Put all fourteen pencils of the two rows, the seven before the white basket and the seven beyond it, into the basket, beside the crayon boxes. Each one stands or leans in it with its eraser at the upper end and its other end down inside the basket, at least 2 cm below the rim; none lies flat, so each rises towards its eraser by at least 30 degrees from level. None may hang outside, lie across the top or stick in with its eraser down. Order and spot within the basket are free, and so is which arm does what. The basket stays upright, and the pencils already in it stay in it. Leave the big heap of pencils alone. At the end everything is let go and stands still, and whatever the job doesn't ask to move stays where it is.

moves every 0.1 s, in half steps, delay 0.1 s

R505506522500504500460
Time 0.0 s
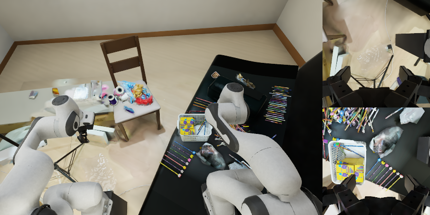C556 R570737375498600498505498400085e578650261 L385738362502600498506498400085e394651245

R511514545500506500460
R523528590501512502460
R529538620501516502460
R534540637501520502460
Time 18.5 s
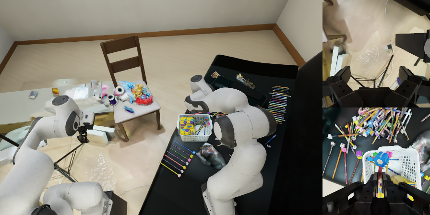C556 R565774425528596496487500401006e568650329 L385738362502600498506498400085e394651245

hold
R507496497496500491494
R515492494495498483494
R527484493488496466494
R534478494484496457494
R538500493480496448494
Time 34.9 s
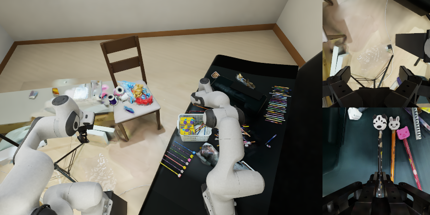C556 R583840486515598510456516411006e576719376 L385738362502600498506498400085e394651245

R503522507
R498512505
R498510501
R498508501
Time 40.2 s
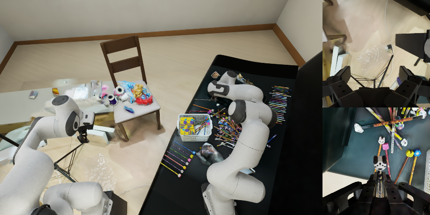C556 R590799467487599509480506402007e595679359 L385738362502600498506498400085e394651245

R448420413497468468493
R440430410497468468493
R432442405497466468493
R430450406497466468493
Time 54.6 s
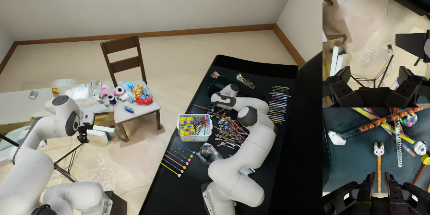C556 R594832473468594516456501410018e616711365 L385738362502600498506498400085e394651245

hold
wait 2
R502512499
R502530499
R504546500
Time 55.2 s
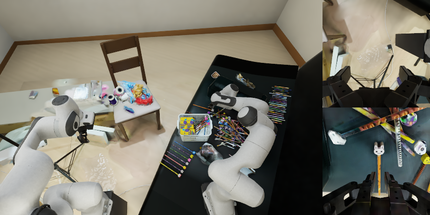C556 R594833473468594515457500410018e615712365 L385738362502600498506498400085e394651245

R504552505
R502536506
R502522506
R502510504
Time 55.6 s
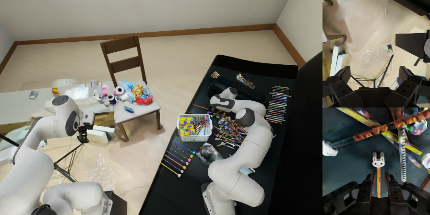C556 R594841473468593515457500410018e615718366 L385738362502600498506498400085e394651245

R502508504
R499508503500500500482
R499506503500502500482
R501504502500500500485
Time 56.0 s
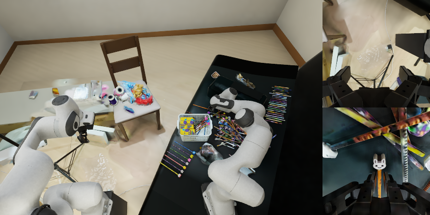C556 R595842473468593515456500410007e615719366 L385738362502600498506498400085e394651245

R501504502500500500493
R501504502500500500494
R501504502500500500494
hold
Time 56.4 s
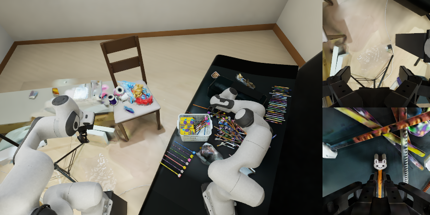C556 R595842473468593515456500410007e615718366 L385738362502600498506498400085e394651245

hold
R499484503
R497464503
R495420498498500494494
R491390489496498491494
R489374470491496480494
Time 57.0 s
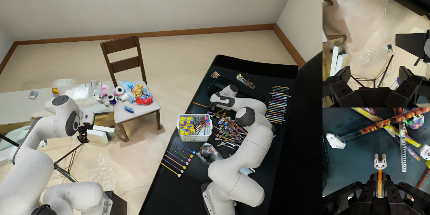C556 R594829474471595515457501410007e612707365 L385738362502600498506498400085e394651245

R489378455488494472494
R481388439486494467494
R472392434486494467494
R465404422487494469494
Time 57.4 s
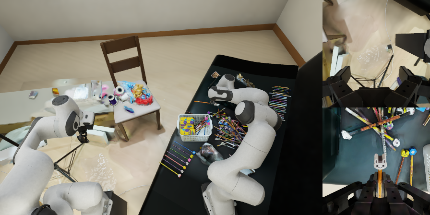C556 R590804464491599505462501408007e603683358 L385738362502600498506498400085e394651245

R459412418487494471494
R451422410488496472494
R446428408491496473494
R440438404492496477494
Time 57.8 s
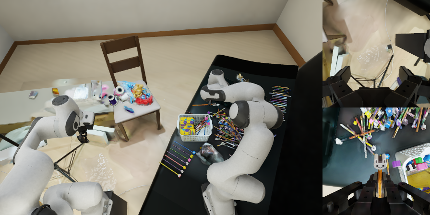C556 R580787447510599497466500406007e589664347 L385738362502600498506498400085e394651245

R436444401493496479494
R438454405492496482494
R441458412493498483494
R458472437495498489494
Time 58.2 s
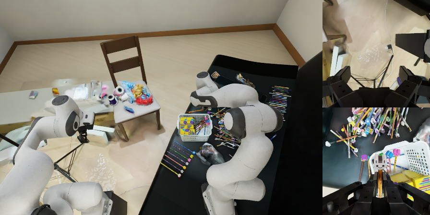C556 R566776428524597492469500405007e579654336 L385738362502600498506498400085e394651245

R474482459497498493494
R493496483
R501500491
hold
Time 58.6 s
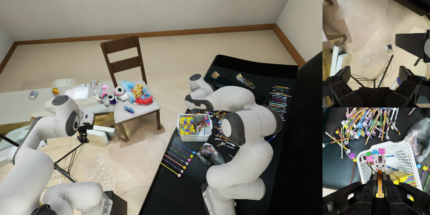C556 R562774423527596491470499405007e576651331 L385738362502600498506498400085e394651245

hold
R507496497496500491494
R515492494492500482494
R523482492481498467494
R527478493475498456494
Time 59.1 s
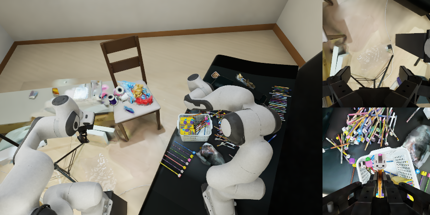C556 R565772421538591485471497405007e575653335 L385738362502600498506498400085e394651245

R534488494471498447494
R533504495470498445494
R514566498480498463494
R495614504493500483494
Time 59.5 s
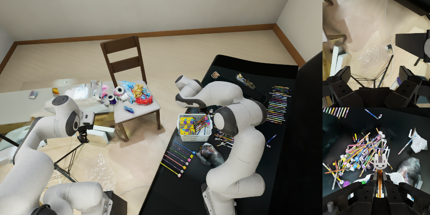C556 R571775419566568470469488406007e571663348 L385738362502600498506498400085e394651245

R489636505
R493626503
R486598508
R487578505
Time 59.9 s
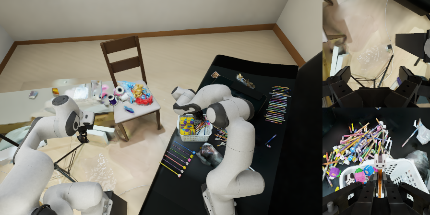C556 R568801419567568470469488406007e568675360 L385738362502600498506498400085e394651245

R493544505
R498526505
R500514504500500500514
R499514503500498500512
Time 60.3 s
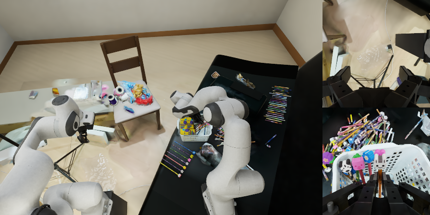C556 R567808419567568470469488406007e567681364 L385738362502600498506498400085e394651245

R501508502500498500511
hold
hold
hold
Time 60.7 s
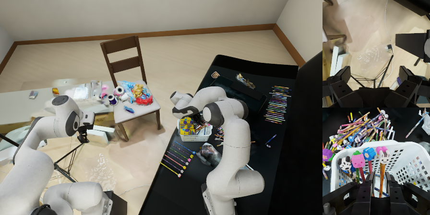C556 R567809419567568470469488406018e567682364 L385738362502600498506498400085e394651245

hold
R487486505
R472472512
R479438528503506507500
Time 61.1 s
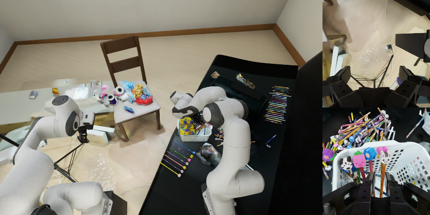C556 R565807421567568471470489405018e568680363 L385738362502600498506498400085e394651245

R497414538505510517500
R531442567510518539500
R543490586514522553500
R545530596514524559500
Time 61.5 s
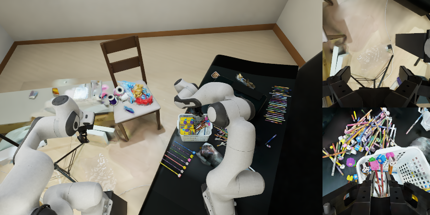C556 R568795434545584471462488408018e574676360 L385738362502600498506498400085e394651245

R538528595515522557500
R524528592517522556500
R526538587515522555500
R522588562511520552500
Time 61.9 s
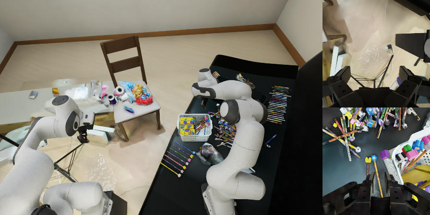C556 R576802453504597477453482413018e590683363 L385738362502600498506498400085e394651245

R515618546511518547500
R497626514510514533500
R491616499508510523500
R491576493505504511500
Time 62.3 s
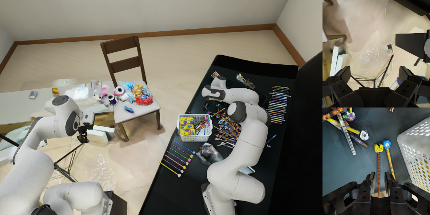C556 R578827457477596485450475417018e601698368 L385738362502600498506498400085e394651245

R492550497503502507500
R497518499
R498504501
hold
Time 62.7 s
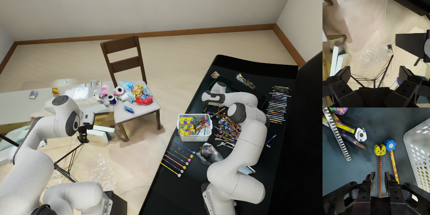C556 R577833457474596487450475417018e603703369 L385738362502600498506498400085e394651245

hold
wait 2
R498516494
R497532493
R497548488
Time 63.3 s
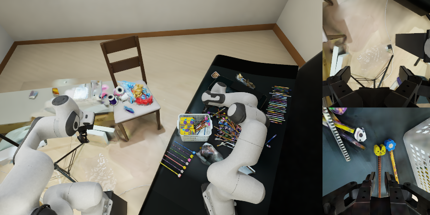C556 R577835456473595486450474417018e603705369 L385738362502600498506498400085e394651245

R498552490
R499532494
R500516500
R503504501
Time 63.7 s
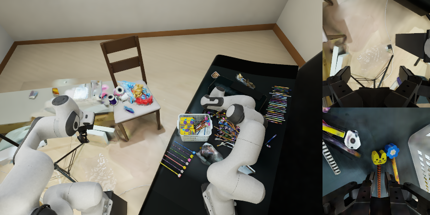C556 R576843454473595486450474417018e603709370 L385738362502600498506498400085e394651245

R502506499
R499508498
R500508500
R500508500500500500482
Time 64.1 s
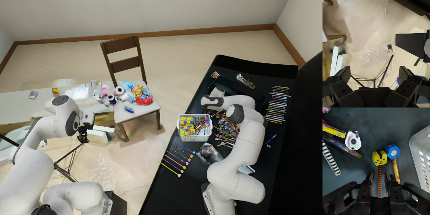C556 R577843454473595486450474417018e603709370 L385738362502600498506498400085e394651245

R500508500500500500482
R499508498500500500485
R500502500500500500493
R500502500500500500494
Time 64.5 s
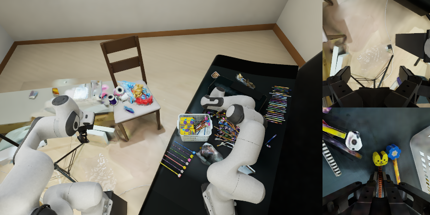C556 R577844454473595486450474417006e603708370 L385738362502600498506498400085e394651245

R500502500500500500494
R501482506
R503460512
R505416526
R507386536
R507374551499496498494
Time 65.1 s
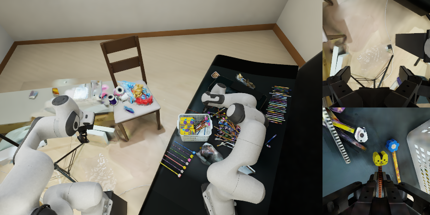C556 R578829459473595487450475417006e601704369 L385738362502600498506498400085e394651245

R507378558500494496494
R500380552501488493494
R494376542502484490494
R480396489507466482494
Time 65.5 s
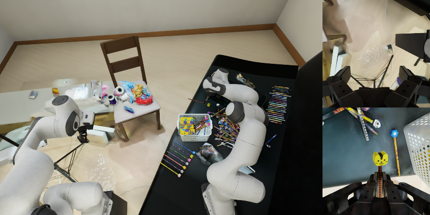C556 R578804470478597486456478413006e597693366 L385738362502600498506498400085e394651245

R469422443511450474494
R456456401513444470494
R455462400516446471494
R463464403516446471494
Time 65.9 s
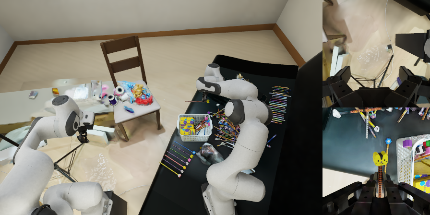C556 R569791456501600491490491401006e589674357 L385738362502600498506498400085e394651245

R462462401513446470494
R461464408514448472494
R462464412513450475494
R477476436510464483494
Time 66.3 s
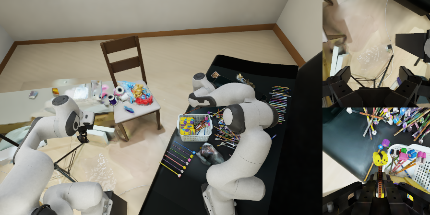C556 R561783437522598505529498404006e581658342 L385738362502600498506498400085e394651245

R488484455508478488494
R497494488505490496494
hold
hold
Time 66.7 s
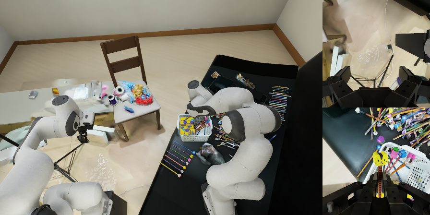C556 R559781432526596510539500408006e577653335 L385738362502600498506498400085e394651245

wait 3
R504494498504500490494
R507486497508502479494
R511472495518502460494
R513462495524502449494
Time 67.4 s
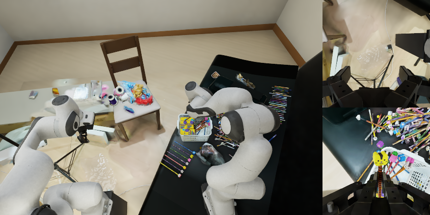C556 R560778432538591515538499408006e574653334 L385738362502600498506498400085e394651245

R517460495529502440494
R519462494529502440494
R521468498529502440494
R518476497529502440494
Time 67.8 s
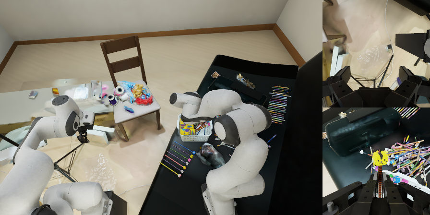C556 R564770430572562530537501407006e567655336 L385738362502600498506498400085e394651245

R506544499521500458494
R496608502513500475494
R498646505505500491494
R498636510
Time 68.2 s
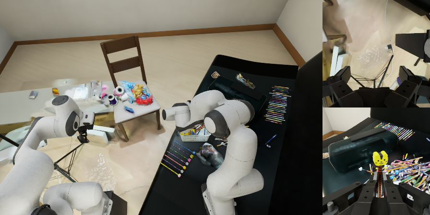C556 R565788428584541535537502407006e560665348 L385738362502600498506498400085e394651245

R489598509
R492576506
R495548504
R497530503
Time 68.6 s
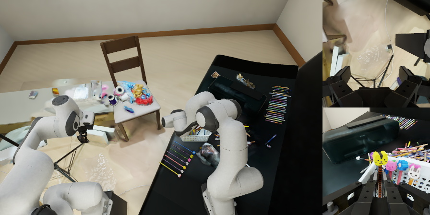C556 R563806429584542535538502407007e557678359 L385738362502600498506498400085e394651245

R498510505503500501514
R498506505501500502511
R499506503500500500511
hold
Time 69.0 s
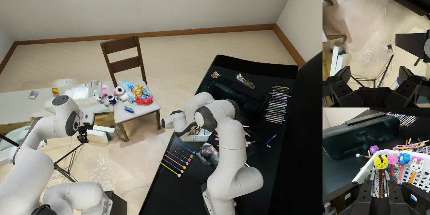C556 R563808429584542535537503407018e556680361 L385738362502600498506498400085e394651245

hold
R499496503
R499496503
hold
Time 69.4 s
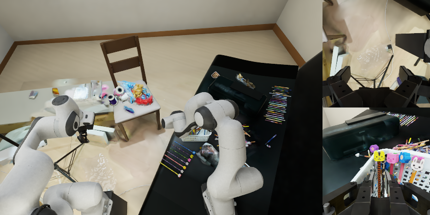C556 R563808429584542535537503407018e555680360 L385738362502600498506498400085e394651245

hold
R482488493
R466476486
R474444496495508513500
R497420514489516526500
R530444544480524545500
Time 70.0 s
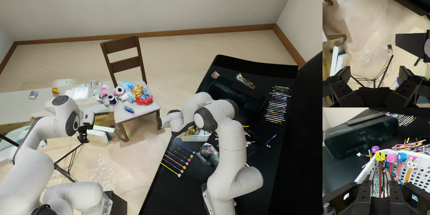C556 R558799429582549530532503405018e558676358 L385738362502600498506498400085e394651245

R538490553475528554500
R530530550474532557500
R525524553475532554500
R519510555476530556500
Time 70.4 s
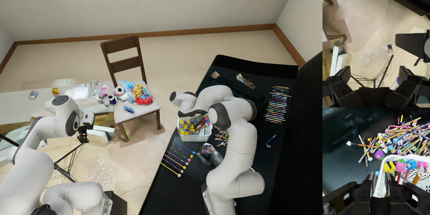C556 R566799440559581503511496401018e573672357 L385738362502600498506498400085e394651245

R521508554476530556500
R523514553476530556500
R522512556474530557500
R517518551474530557500
